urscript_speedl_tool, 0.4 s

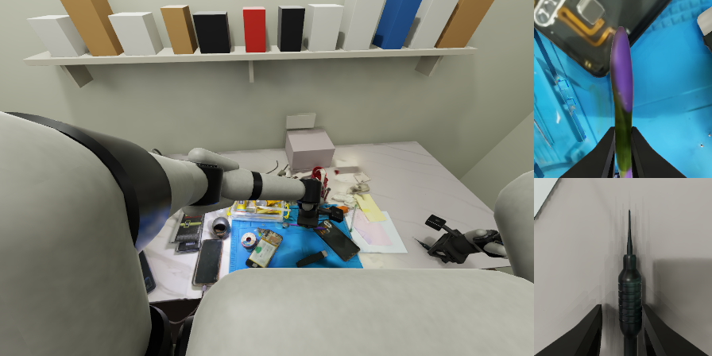R 595 666 280, -18 96 21, 81 2 59, 26. L 149 619 357, 13 99 -1, -23 2 -97, 10. Base. Camera 683, 0 72 69, 100 0 0

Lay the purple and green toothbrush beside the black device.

speedl(in_tool([0.048, -0.030, -0.105, 0.02, -0.02, -0.14]), a=5) # right
rq_move(178) # right
speedl(in_tool([-0.109, 0.095, -0.050, -0.03, -0.04, 0.15]), a=5) # left
rq_move(255) # left
set_base([0.000, 0.000, 0.000])
